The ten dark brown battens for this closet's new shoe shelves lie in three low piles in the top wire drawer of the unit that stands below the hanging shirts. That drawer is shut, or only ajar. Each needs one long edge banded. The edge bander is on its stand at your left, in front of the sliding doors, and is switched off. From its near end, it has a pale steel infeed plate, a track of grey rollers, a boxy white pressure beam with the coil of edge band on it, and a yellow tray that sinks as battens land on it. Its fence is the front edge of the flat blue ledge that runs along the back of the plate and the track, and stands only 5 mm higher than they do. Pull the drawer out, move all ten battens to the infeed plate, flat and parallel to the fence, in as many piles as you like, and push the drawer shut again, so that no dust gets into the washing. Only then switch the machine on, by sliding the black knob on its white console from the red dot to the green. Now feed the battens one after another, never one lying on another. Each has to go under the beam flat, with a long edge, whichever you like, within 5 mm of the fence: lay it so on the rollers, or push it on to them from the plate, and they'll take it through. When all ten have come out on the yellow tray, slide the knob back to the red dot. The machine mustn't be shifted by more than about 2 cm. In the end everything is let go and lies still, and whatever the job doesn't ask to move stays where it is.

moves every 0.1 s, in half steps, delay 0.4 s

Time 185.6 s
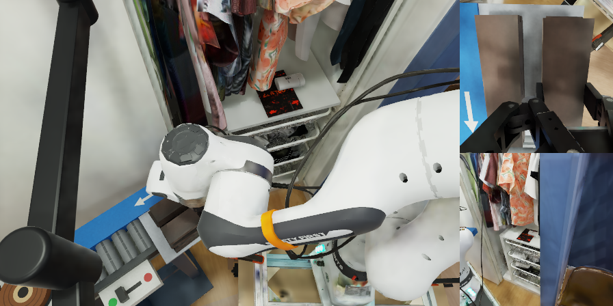C563 R486682304498600501561502421045e594565283

R500488497
R500492497
hold
hold
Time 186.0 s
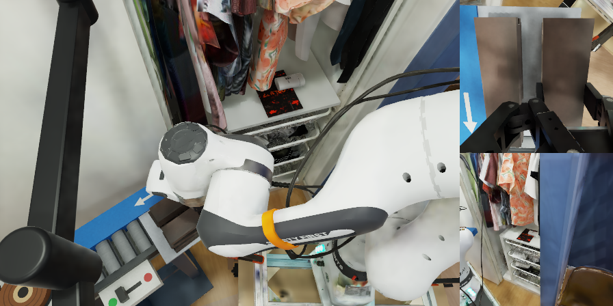C563 R486681303499600500561501421045e594565283

hold
hold
hold
hold
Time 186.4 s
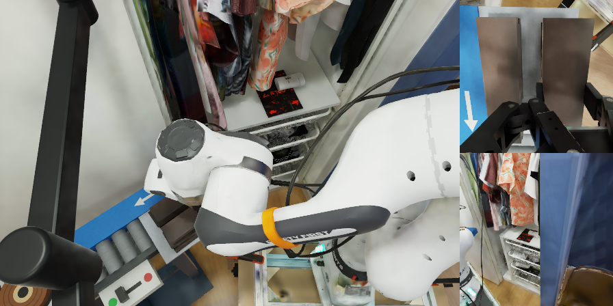C563 R486679303500600500561500421045e595565283

hold
hold
hold
R477502495
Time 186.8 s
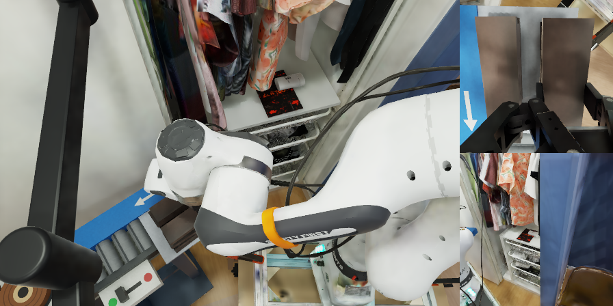C563 R486679303500600500561500421045e595565283

R454502488
R426502480
R404504474
R393508472
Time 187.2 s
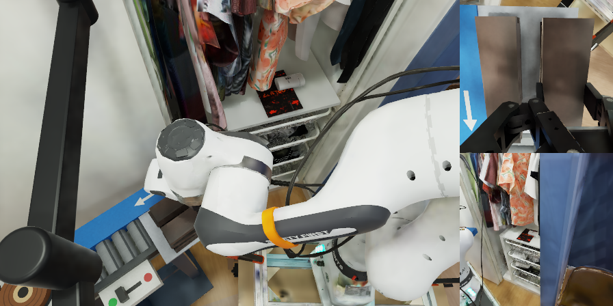C563 R486679303500600500562500421045e594565283

R387512469501506499490
R384514469501508499490
R387514472503508497490
R386512474503506497490
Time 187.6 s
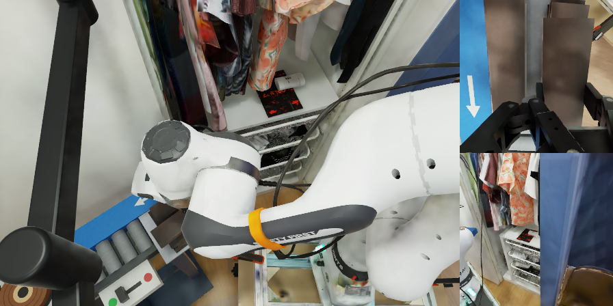C563 R478678300499600499563500423045e587565285

R387512475504506498490
R391510476506506497490
R391510476506506497490
R390510475504506496490
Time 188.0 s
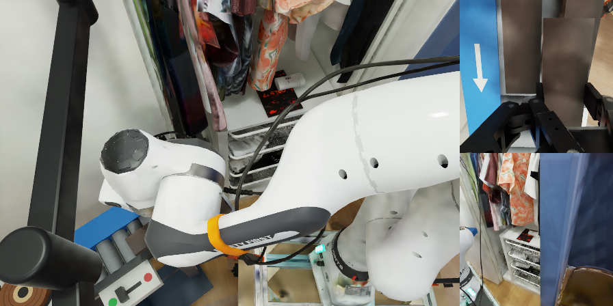C563 R463678296499600498563499422045e575566287

R391510476504506496490
R391516476504506496490
R390524475506506497490
R399528477504506498490
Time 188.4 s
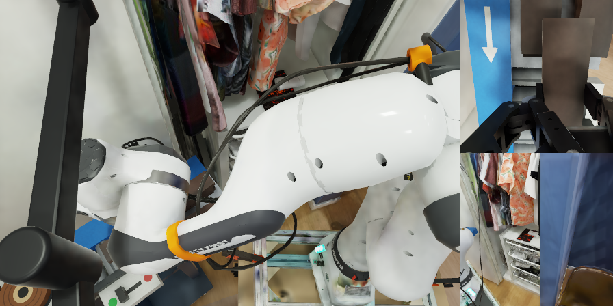C563 R451678292499600498562500422045e564568288

R419548482504506498490
R439566490504506498490
R460578496504506498490
R469578498506504500490
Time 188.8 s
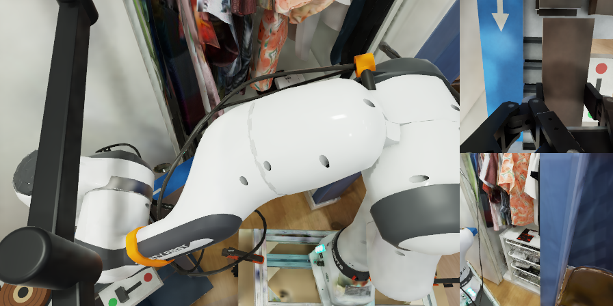C563 R436680288499600498562499422045e551573290

R474566498506504503490
R474556498504504504490
R477546498503506506490
R480540498503506506490
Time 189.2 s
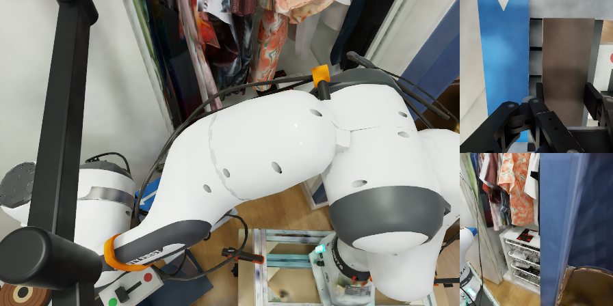C563 R432687287502600498562498421045e543577291

R482534499503506506490
R483526501504504504490
R483524504506504505490
R480524506506504505490
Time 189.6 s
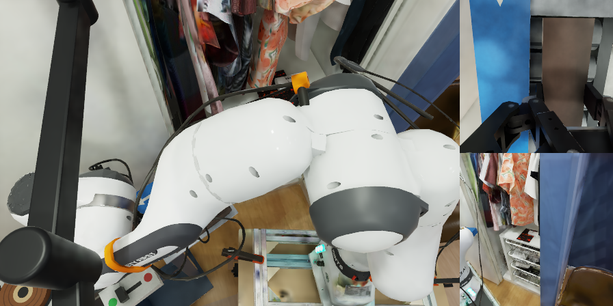C563 R431695287502600498562497422045e539579291

R479526508505506507490
R478528509503506506490
R478526509503506506490
R481520509504504504490
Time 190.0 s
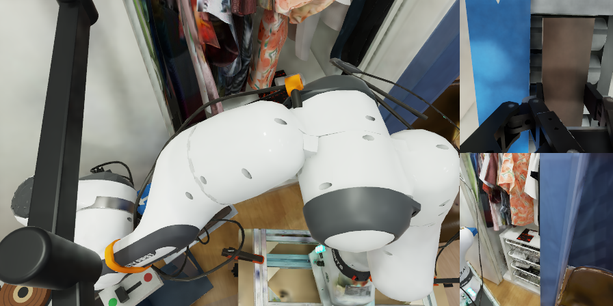C563 R430698287502600499562497422045e537580292

R480514506504504504490
R480510504503504506490
R480510504503504506490
R480510504503504506490
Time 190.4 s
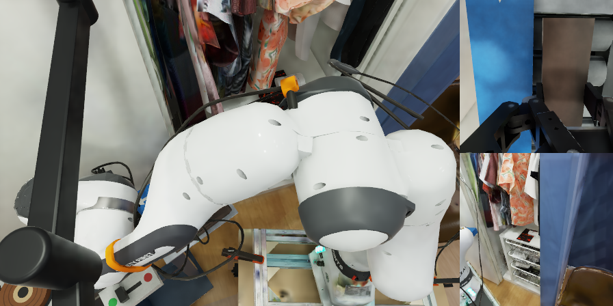C563 R430700287502600498562497421045e536581292

R485510502503504503490
R489508500
R493504499
R497500497
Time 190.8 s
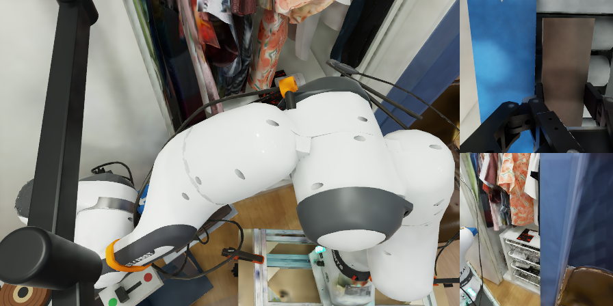C563 R429700288501600499561499421045e536582292

hold
hold
hold
hold
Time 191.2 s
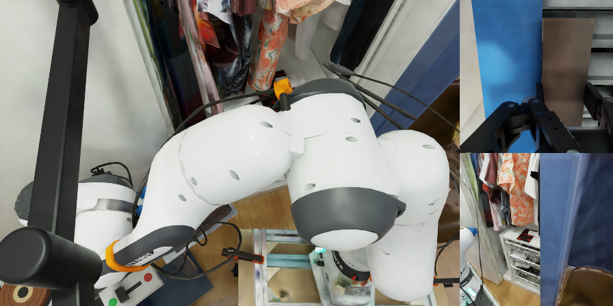C563 R427702288500600500560500420045e535582292

hold
hold
hold
hold
